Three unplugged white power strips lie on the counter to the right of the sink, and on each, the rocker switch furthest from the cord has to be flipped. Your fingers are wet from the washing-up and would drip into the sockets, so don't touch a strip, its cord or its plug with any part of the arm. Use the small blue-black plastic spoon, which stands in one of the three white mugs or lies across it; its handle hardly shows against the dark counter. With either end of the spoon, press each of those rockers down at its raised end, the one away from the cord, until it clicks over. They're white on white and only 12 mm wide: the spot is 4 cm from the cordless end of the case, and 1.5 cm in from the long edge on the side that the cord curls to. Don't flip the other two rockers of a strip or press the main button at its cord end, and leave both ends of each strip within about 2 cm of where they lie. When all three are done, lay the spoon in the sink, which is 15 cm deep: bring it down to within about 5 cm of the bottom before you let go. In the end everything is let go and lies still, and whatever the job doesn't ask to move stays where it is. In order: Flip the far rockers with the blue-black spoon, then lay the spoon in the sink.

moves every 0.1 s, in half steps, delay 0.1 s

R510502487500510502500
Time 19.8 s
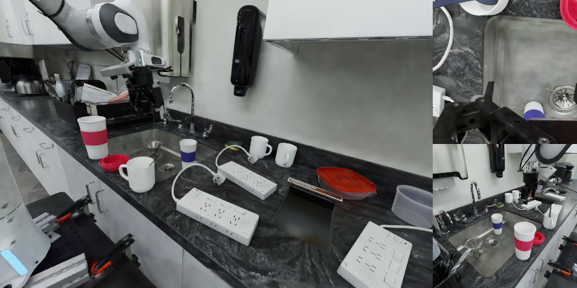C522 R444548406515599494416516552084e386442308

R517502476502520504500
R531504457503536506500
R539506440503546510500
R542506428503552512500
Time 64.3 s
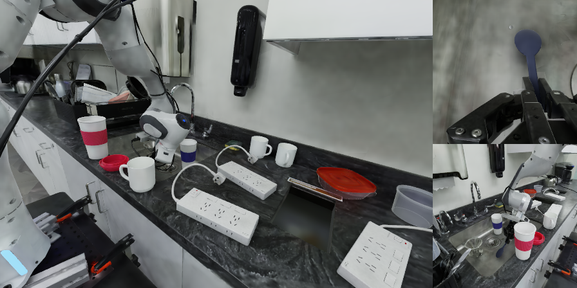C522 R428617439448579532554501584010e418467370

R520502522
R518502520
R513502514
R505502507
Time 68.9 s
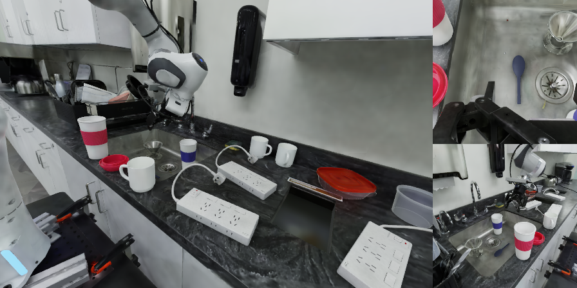C522 R442564434448578534555500584084e410445337

R505504511
R505502509
R505502507
R504502504
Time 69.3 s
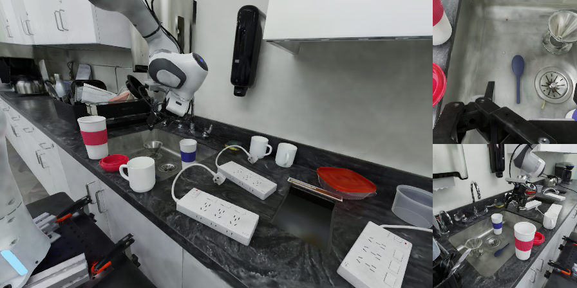C522 R442564435448578534555500584084e410446338

hold
hold
hold
hold
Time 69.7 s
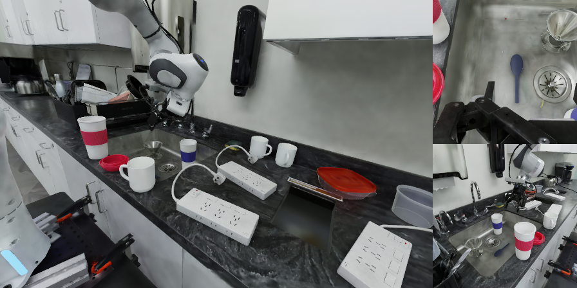C522 R442564435448579534555500584084e410446338

hold
hold
hold
hold
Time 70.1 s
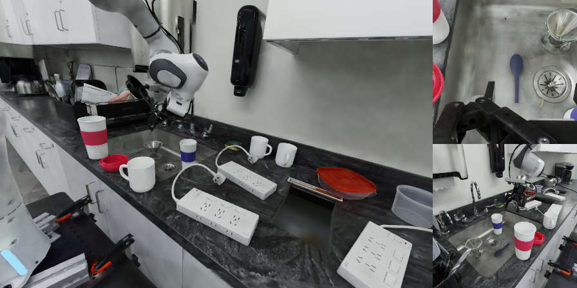C522 R442564435448579534555500584083e410446338

hold
hold
hold
hold
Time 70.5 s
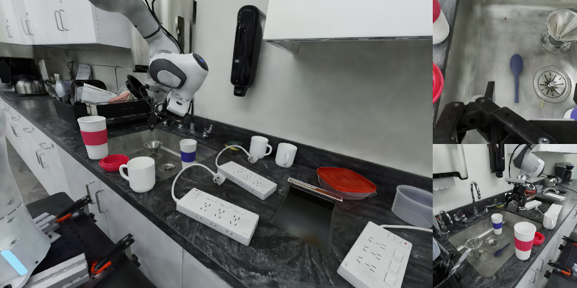C522 R442564435448579534555500584083e410446338

hold
hold
hold
hold
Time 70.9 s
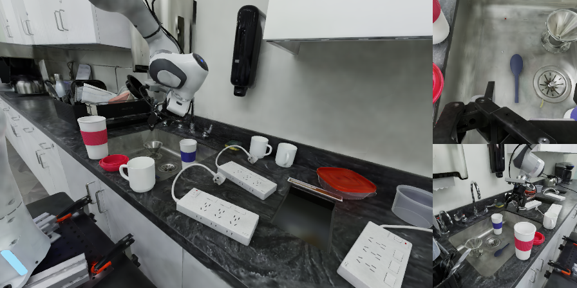C522 R442564435448579534555500584083e410446338

done
